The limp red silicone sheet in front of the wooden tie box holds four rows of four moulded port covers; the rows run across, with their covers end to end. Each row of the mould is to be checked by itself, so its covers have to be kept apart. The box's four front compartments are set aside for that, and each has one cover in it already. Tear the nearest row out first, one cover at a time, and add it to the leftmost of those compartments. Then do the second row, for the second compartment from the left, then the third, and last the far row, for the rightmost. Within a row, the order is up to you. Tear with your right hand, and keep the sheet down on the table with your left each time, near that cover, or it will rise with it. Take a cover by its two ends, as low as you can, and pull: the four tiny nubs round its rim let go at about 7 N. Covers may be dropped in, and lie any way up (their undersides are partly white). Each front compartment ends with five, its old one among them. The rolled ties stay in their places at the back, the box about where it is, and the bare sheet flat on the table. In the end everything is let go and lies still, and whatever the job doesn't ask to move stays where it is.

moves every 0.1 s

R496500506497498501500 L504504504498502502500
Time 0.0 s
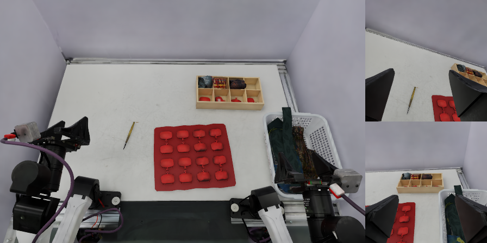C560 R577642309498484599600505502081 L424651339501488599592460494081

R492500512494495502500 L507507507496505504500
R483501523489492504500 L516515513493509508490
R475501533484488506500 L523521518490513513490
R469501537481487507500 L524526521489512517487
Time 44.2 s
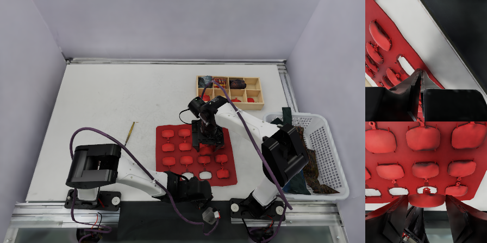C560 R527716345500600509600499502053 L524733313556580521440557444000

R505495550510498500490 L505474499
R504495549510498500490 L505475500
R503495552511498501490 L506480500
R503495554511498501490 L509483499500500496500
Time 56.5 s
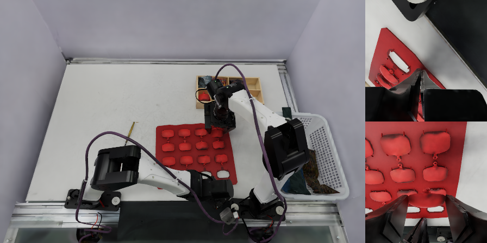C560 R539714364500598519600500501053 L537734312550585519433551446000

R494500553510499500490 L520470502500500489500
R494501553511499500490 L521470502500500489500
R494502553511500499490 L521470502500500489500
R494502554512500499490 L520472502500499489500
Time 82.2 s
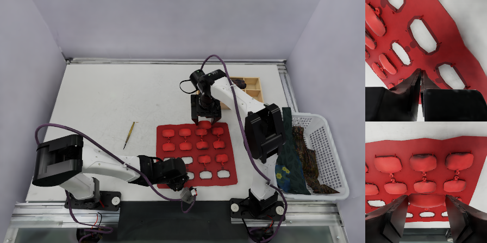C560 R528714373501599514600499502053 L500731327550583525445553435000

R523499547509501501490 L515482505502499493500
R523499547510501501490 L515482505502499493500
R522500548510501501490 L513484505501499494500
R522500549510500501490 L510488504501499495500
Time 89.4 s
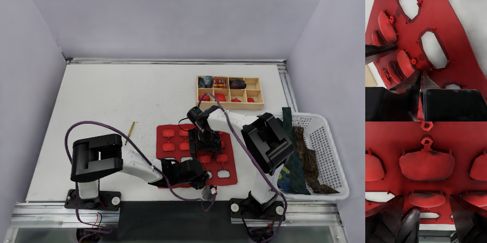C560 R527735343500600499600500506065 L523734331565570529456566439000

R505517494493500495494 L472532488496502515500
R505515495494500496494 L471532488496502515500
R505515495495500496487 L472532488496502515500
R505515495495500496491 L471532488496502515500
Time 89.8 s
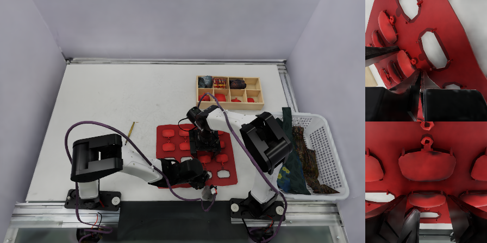C560 R527736343501600498600499506056 L523734331565570529456566439000

R504513497496500496484 L472532488496502515500
R503511498497500497488 L472532488496502515500
R502507499498500498488 L472532488496502514500
R501503500500500499489 L472532488496502515500
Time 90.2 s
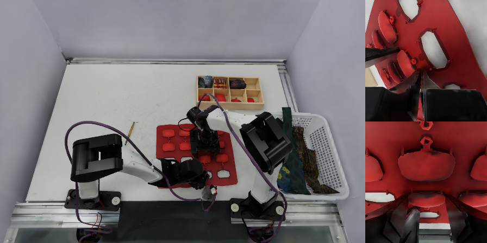C560 R527736343501600498600499506053 L523734331565570529456566439000

R501499501 L472532488496502515500
R500495502501500500490 L472532488496502515500
R500487502 L472532488496502515500
R500479502 L472532488496502515500
R499466503 L472532488496502515500
R499453503 L472532488496502515500
R499447503 L471532489496502515500
R500450502 L472533489495502515500
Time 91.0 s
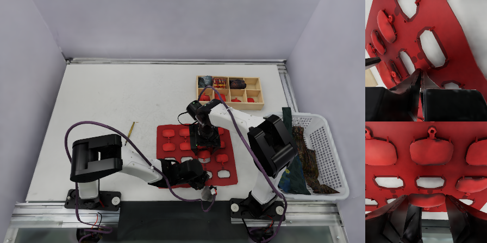C560 R525725345498600502600502506053 L523734330565570529456566439000

R504471497 L473532489495502514500
R507488494496500497490 L473531489495502514500
R506495495497500497490 L473531489496502514500
R503495498 L473532489496502514500
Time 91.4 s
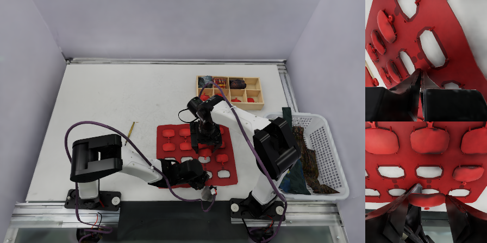C560 R526721344499600500600501506053 L523734330565570529456566439000

R502496500 L473532489495502514500
R502496500 L473531489495502514500
R501496501 L473531489495502514500
R500496502 L473532489495502514500
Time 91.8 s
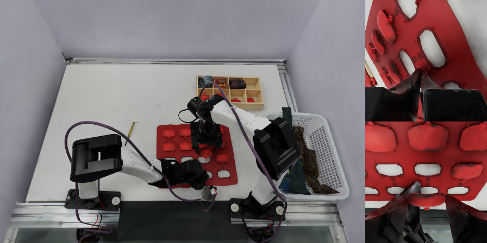C560 R527720343500600499600500506053 L523734330565570529456566439000

R500498503 L473532489495502514500
R500499502 L473532489495502514500
L473532489495502514500
L473531489495502514500
L473532489495502514500
L473532489495502514500
L473532489495502514500
L473532489495502514500
L473532489495502514500
L473532489495502514500
R502500506 L473532489495502514500
R503499511501500500490 L473532489495502514500
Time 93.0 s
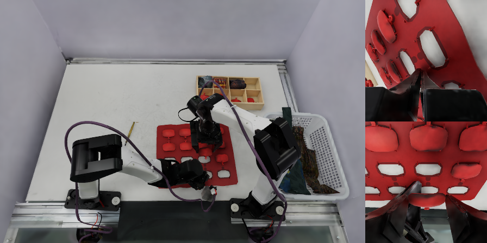C560 R526719344500600500600500506053 L523734330565570529456566439000

R507496524503500500490 L479524492495502514500
R513496535505500499490 L486517494495502514500
R514496535505500499490 L489513496495502514500
R515496537505499499490 L494502498496502513500
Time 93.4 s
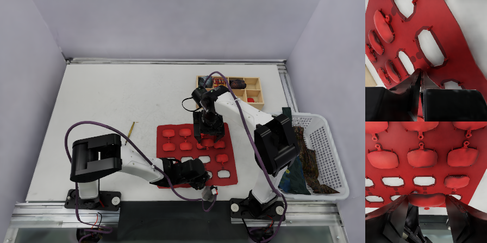C560 R529717353499600505600501503053 L522734330562573528453564439000

R514496537505499499490 L499492500496502510500
R514496541506499499490 L500482499497502507500
R516497543507499499490 L502473500498501504500
R516498542507498499490 L504471502
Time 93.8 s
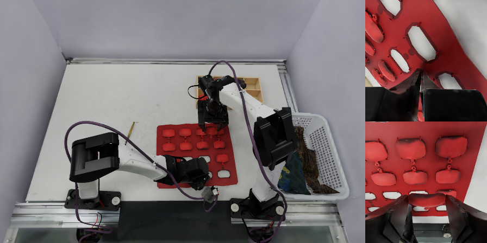C560 R534714366500599512600500501053 L520734329552582524444554437000

R515498543506498499490 L508470504501500497500
R514499545507498499490 L511474505502500494500
R513500546507498499490 L511478505502500494500
R514502545508499499490 L513479505502500493500
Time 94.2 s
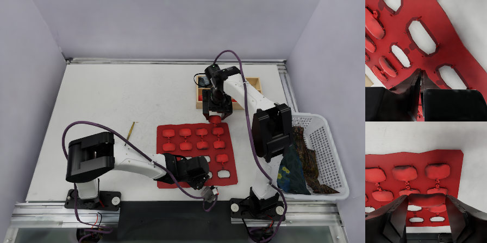C560 R538713379500598518600500500053 L519732328550583523443552437000

R513503547509499500490 L514479505502500493500
R513504549509499500490 L515478506502500492500
R513504551509499500490 L515478506502500492500
R512504552509499500490 L514479505502500492500
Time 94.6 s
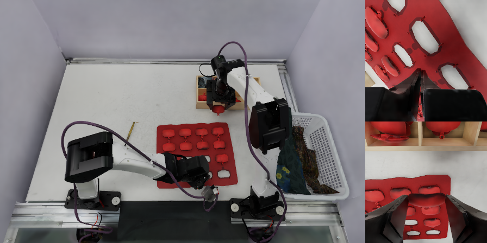C560 R543714392501597524600499498053 L520730328552582524444554437000

R512504551509499500490 L512484505502500494500
R512504551508498500490 L514492504501500496500
R512504551507498500490 L517499504
R511505547506498500490 L526503504501501499500
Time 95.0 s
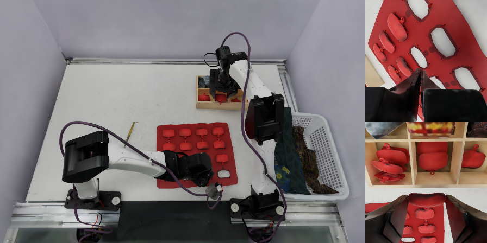C560 R546714406501595531600500497053 L524725329557579524447557438000

R511506538504498500490 L532511503
R509506526 L536516502500502503500
R506505519 L537518501500503504500
R503504510500498500514 L529520499500503505500
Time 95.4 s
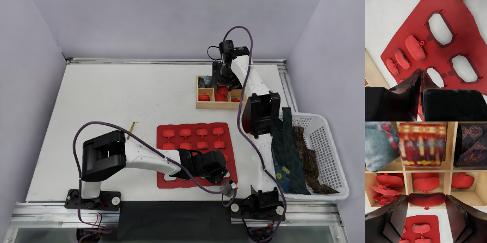C560 R550715417501594535600500497053 L538724331560576525449560438000

R501504504500498500513 L521524496500503506500
R500504500499498500511 L507530495500503507500
R500503500 L500534495500502507500
R500503501 L496533495500502506500
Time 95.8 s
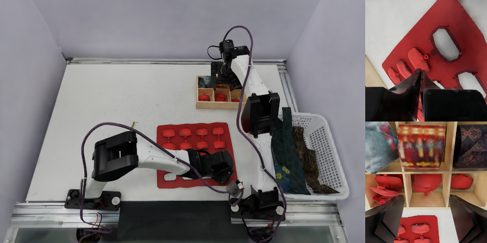C560 R550715417502594534600499497065 L542728332558577524447559439000

R500503502 L497531496500501505500
R499501500 L497529496500501504500
R499499498 L496529495500501503500
R498495487 L493529495500501503500
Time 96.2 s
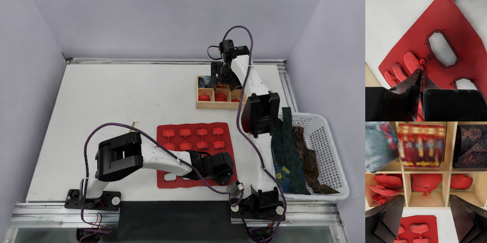C560 R550715417502594534600499498065 L543730332558578524447559439000

R497491476499500501500 L490530494500501504500
R496488463499499501500 L485533493500501505500
R495478463502499503500 L482534492500501505500
R492477462503499503500 L480534491500501505500
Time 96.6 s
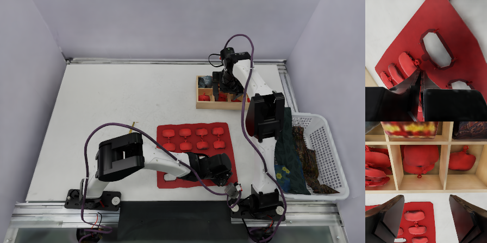C560 R552718406503597526600497499065 L542733332559577524448559439000

R488482463503499504500 L480531491500501505500
R487492461501499503500 L482528491500501504500
R487499458499499503500 L477530490499501506500
R488501458499500504500 L474532489499501508500
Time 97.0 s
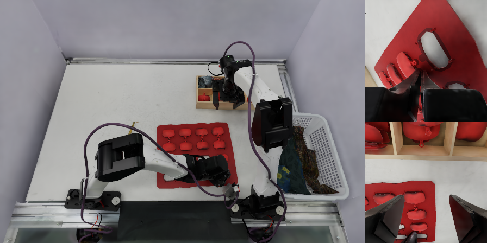C560 R551716393502597523600497501065 L542734332562574525450562440000

R488501459499500504500 L471535488498501509500
R489502460499500504500 L470536488498501511500
R489504460498500504500 L469537487498501512500
R489507459498500504500 L469537487498501513500
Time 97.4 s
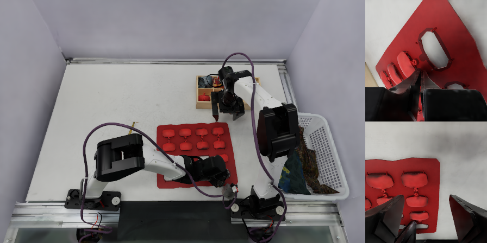C560 R549719378501599517600498504065 L542734332565571526453565440000

R489508458497500504500 L470536487497501514500
R489508457497500503500 L470537487497501515500
R489508458497500503500 L470537487497501515500
R490511457497500503500 L470536487497501515500
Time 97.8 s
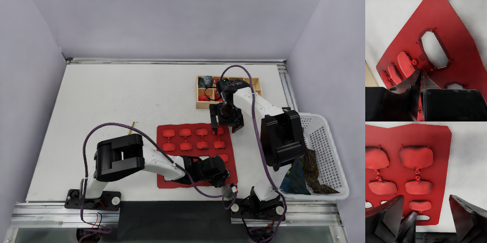C560 R548722364500599511600499506065 L542734332566571527453566441000

R491512459496501504500 L470536488497502515500
R492509470498501504500 L471535488497502514500
R492508476499502503500 L471535488496502514500
R492508480500502503500 L471535488496501514500
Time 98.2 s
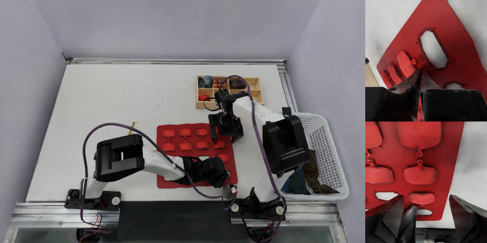C560 R547726355499600507600500507065 L541734332566570527453566441000

R493509478 L472535488496501514500
R494506484 L472535489496501514500
R494505486501502503500 L472535489496501515500
R494504489501501503500 L471536488496501515500
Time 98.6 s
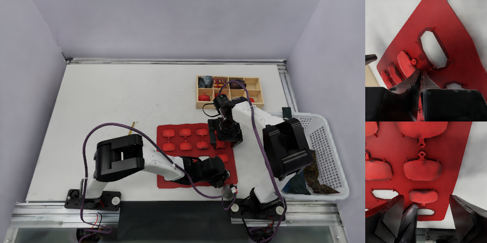C560 R546728351499600506600501507065 L541734332566570527453566441000

R494504489 L472535489496501515500
R495504488 L472535489496501514500
R495504489 L472535489496501514500
R495504488 L472535488496501514500
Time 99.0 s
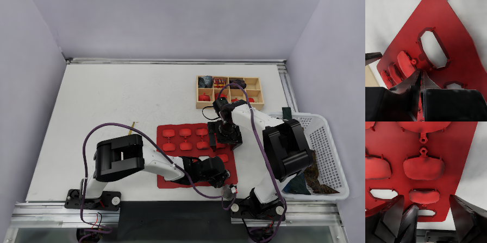C560 R546730349499600506600501507065 L541734332566570527454566441000

R495504488 L472534489496501514500
R495504488 L472535489496501515500
R496503490500502502500 L472535489496501515500
R496502492 L472535489496501515500
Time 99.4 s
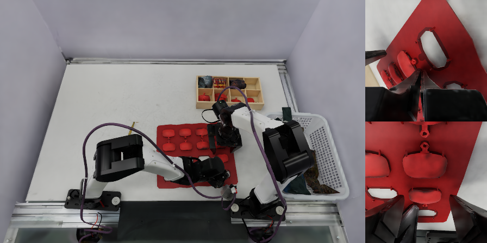C560 R546731347499600505600501507065 L541734332566570527454566441000

R496501494 L472535489496501515500
R496501494 L472535489496501515500
R496501494 L472534489496501515500
R497501494 L472535489496501515500
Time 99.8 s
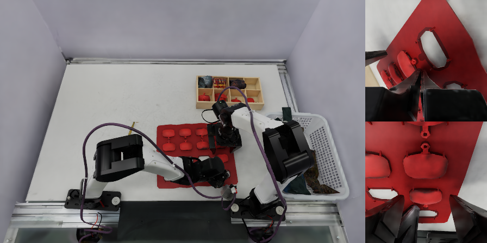C560 R545731347498600506600501507065 L541734332566570527454566441000

R497500494 L472535489496501515500
R498499496 L472535489496501515500
R498499499 L472535489496501515500
L472535489496501515500
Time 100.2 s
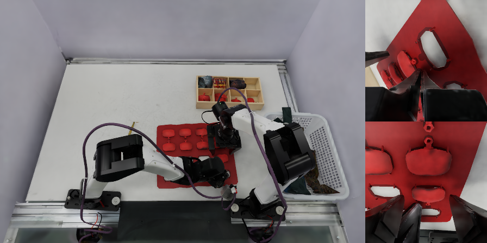C560 R544731346497600506600503505065 L541734332566570527454566441000

L472534489496501515500
L472535489496501515500
L472535489496501515500
R501506497497500498500 L472535489496501515500
R501510495495500497500 L472535489496501515500
R502515493493500496500 L472535489496501515500
R504519492491500495500 L472535489496501515500
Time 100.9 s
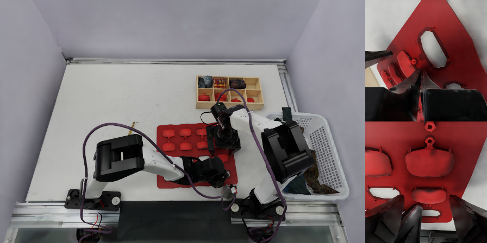C560 R544733345498600503600502505065 L541734332566570527454566441000

R506521491490500495500 L472535489496501515500
R506521490490500495500 L472535489496501515500
R505515493493500496495 L472535489496501515500
R504513494494500497495 L472535489496501515500
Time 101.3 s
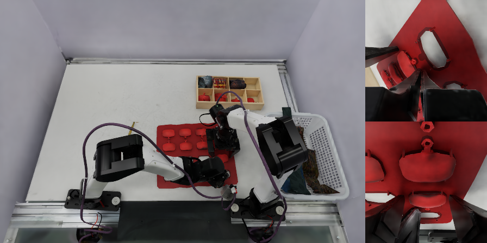C560 R545736344501600498600500505063 L541734332566570527454566441000

R504513494495500497488 L472535489496501515500
R504513494495500497490 L472534489496501515500
R504511495496500498483 L472535489496501515500
R503509497497500498487 L473534489496501515500
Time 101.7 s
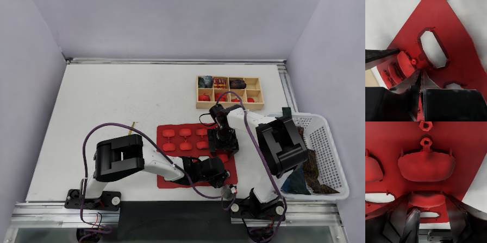C560 R545736344501600497600499505053 L541734332566570527454566441000

R502506498498500499488 L472534489496501515500
R501502500500500500489 L472535489496501515500
R500497501501500500489 L472535489496501515500
R500492502502500501490 L472535489496501515500
R500474502 L472535489496501515500
R500456502 L472535489496501515500
R499447503 L472535489496501515500
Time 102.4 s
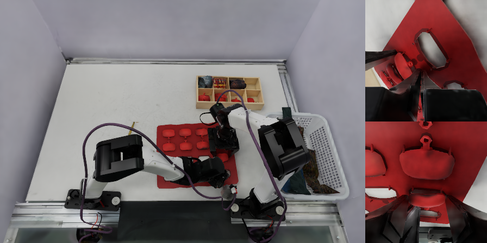C560 R545731344500600499600500505053 L541734332566570527453566442000

R500445502 L472536489495501515500
R503465498 L475534490495501514500
R506484491495500497490 L475534490495501514500
R505493492495500497490 L475534490495501514500
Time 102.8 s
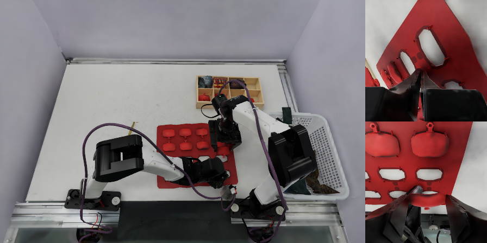C560 R544721345499600502600501505053 L541734331566570527453566442000

R503494496497500498490 L475534490495501514500
R502495499 L475534490495501514500
R501495501 L475534490495501514500
R501496501 L475534490495501514500
